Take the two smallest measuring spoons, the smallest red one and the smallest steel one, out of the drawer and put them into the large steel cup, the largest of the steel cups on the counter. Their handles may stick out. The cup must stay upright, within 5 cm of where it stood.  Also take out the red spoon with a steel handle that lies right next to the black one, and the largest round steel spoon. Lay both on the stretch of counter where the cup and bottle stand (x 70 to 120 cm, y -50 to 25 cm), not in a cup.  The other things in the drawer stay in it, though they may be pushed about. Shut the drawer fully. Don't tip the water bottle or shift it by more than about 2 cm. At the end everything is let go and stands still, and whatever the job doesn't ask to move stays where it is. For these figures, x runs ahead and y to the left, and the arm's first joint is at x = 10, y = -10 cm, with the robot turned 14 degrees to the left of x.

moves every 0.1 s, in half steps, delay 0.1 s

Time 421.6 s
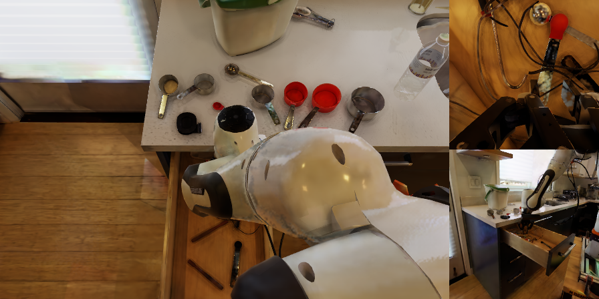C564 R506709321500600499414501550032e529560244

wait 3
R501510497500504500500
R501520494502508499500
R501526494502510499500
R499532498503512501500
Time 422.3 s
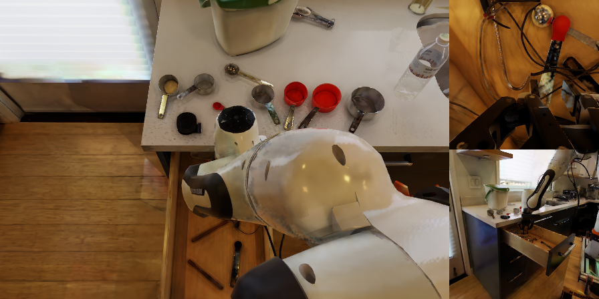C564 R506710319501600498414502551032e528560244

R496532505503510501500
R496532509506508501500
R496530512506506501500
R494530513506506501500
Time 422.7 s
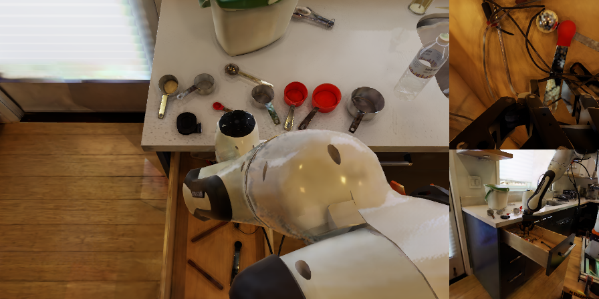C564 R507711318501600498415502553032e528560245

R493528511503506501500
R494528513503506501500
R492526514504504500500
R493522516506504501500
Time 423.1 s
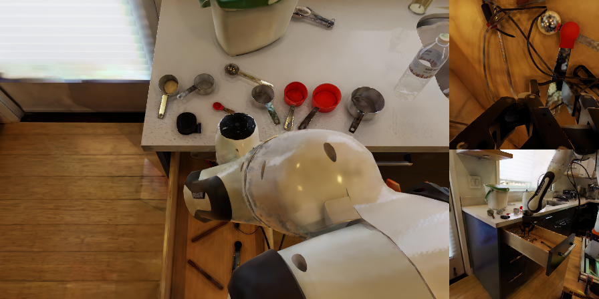C564 R507713318501600498416502554032e528561245

R492520517506504501500
R493518516504504500500
R493518516504504500500
R493518516504504500500
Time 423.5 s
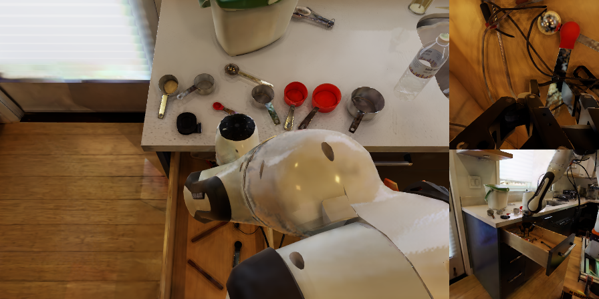C564 R507713318501600499416501554032e528561246

R494516513503504501468
R496514512503502501468
R498514508500500500471
R499516506500500500480
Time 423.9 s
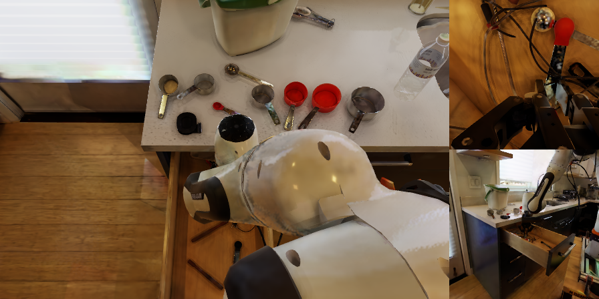C564 R506713320500600500417500555010e527561246

R499516503499500498490
R498516501
R500514500
R500514500
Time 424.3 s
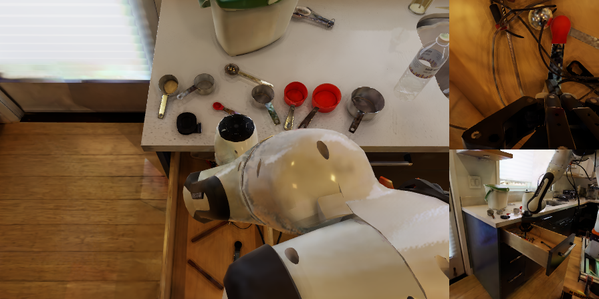C564 R506714320500600501417500556000e527561246

R502514499
R502514499
R502514499
R502514499
R502514499
R502514499
R502514499
R502506499
R502498499
R502474499
R501452497
R501436497
R501420494
R503422493
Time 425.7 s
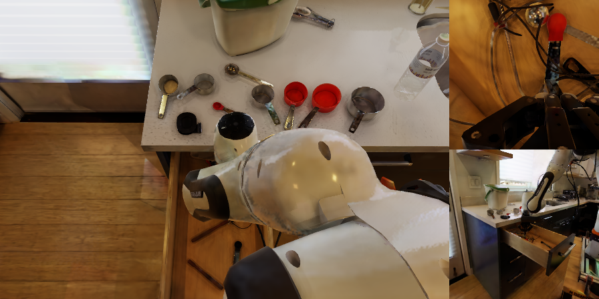C564 R505711321500600501417500556000e528560245

R503430489
R503448486
R504462483
R504470483
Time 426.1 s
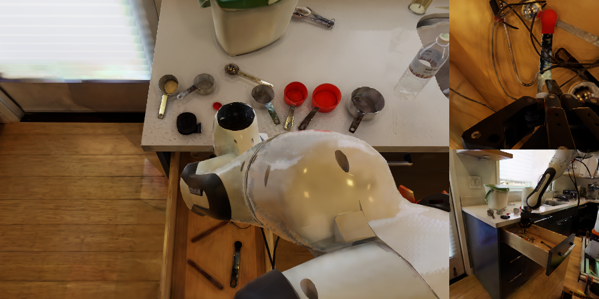C564 R505705322500600502417500556000e528558242

R503474482
R504474483
R502474485
R502480487
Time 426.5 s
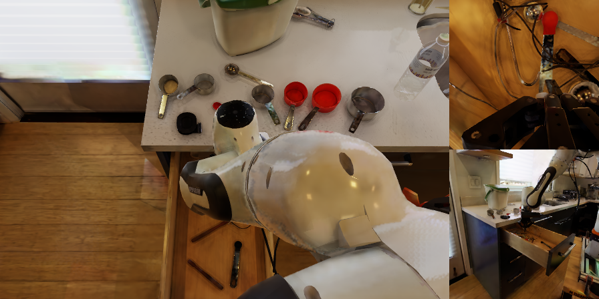C564 R506704321501600500417501556000e529557240

R501488490
R500496493
R501502497
R502506499
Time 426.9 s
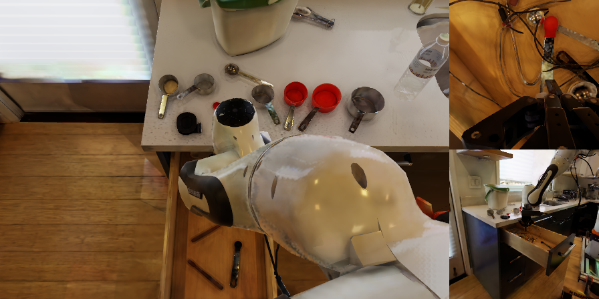C564 R506701319501600500417501555000e529556238

R502504503
R500504504
R501504506
R501504506
R500504507
R499504506
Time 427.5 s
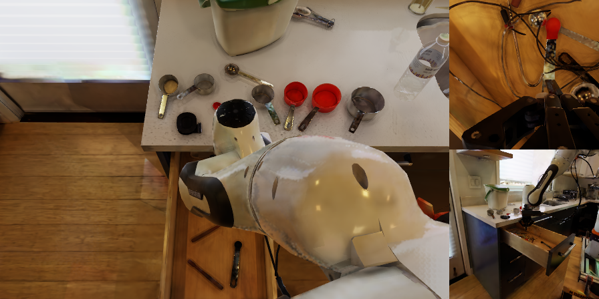C564 R506702319501600500417501556000e529556238

R499504506
R499504506
R499504506
R499504506
R499504506
R499502506
R499502506
R499500506
R500500504
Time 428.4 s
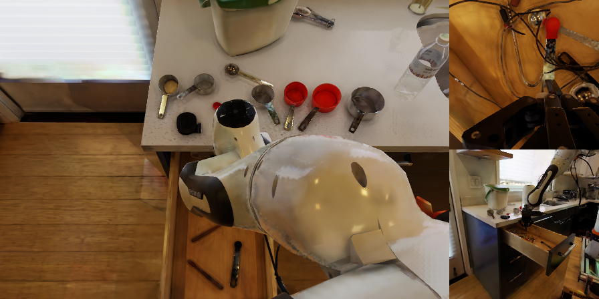C564 R506702320501600500417501556000e529556238

hold
hold
hold
hold
R498506501500498500530
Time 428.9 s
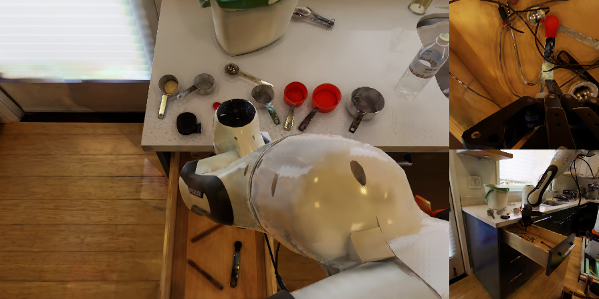C564 R506702320501600500417501555000e529556239

R498512501500498500530
R496522505500496500528
R495530508500494500518
R496538509499494503509
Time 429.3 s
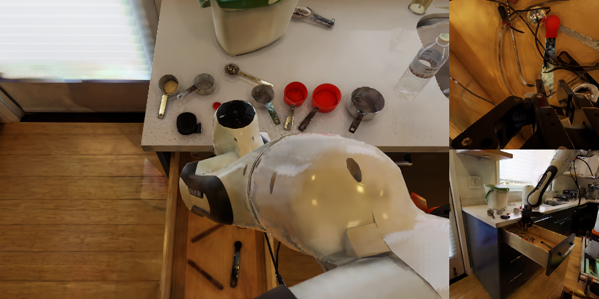C564 R506704320501600500416501554029e529557241

R496542509499494503500
R498542508
R497540507
R496532505
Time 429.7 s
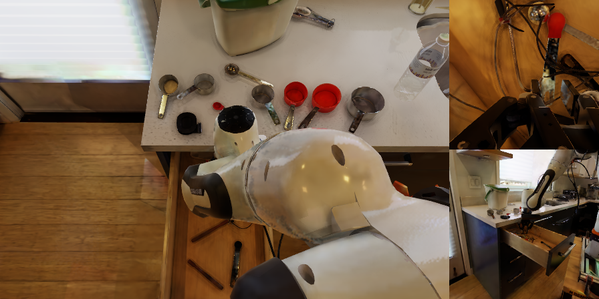C564 R506710321500600500414500552030e528560245

R497524502
R497516502
R498512501
R498510501
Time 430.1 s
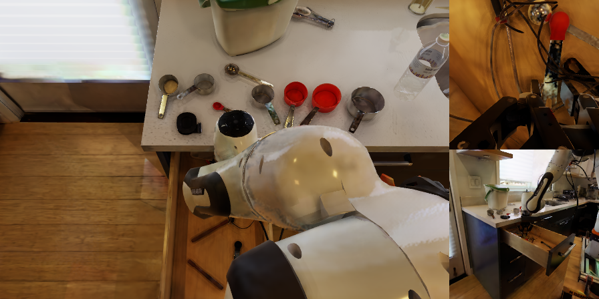C564 R505714321500600500414500551030e528562247

R498510501
R498512501
R500516500
R499516498
R499518498
R499518498
R499518498
R501518497
R500518496
R500518496
R500518496
R500518496
R500518496
R500518496
R500518496
R500518496
R500518496
R503518493
R505518490
R514518482
R522518475
R528518466
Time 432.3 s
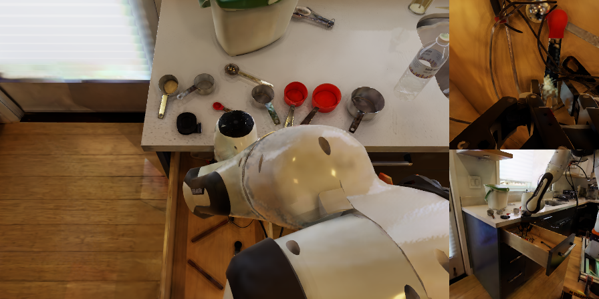C564 R505714322500600501414499551030e528562248

R535518457
R533518454
R532518452
R525518454
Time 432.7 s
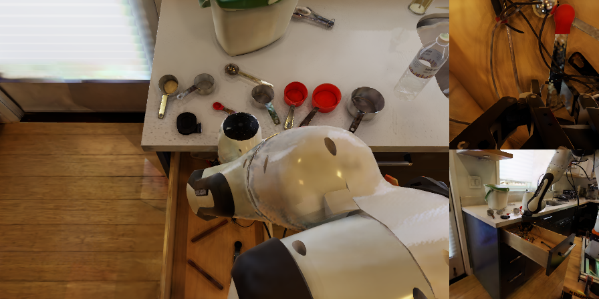C564 R507714322499600502414498551030e529562247

R522518456493500497500
R520518457493502497500
R519518458493502497500
R519510458493502497500
R519500458493502497500
R515480460493500497500
R511460465493500497500
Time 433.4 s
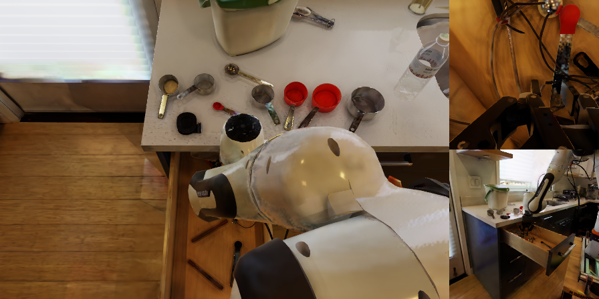C564 R508714321499600502414498551030e529561247

R496460479494500499500
R482462497496498498500
R478470499
R479480501
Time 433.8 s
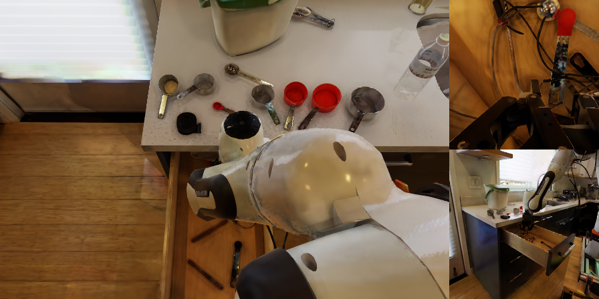C564 R507710322499600502413499550030e529560245

R487486498
R494488494
R499492491
R500492488
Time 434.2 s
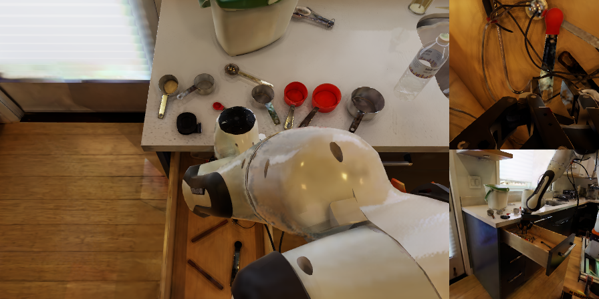C564 R505709323499600502413499549030e529560245

R500494488
R500494488
R499492491
R500492496
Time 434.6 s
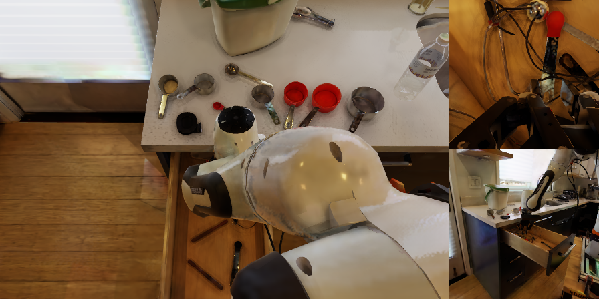C564 R505710322500600500413500549030e528560245

R502492496
R503492498
R506494499
R504496500
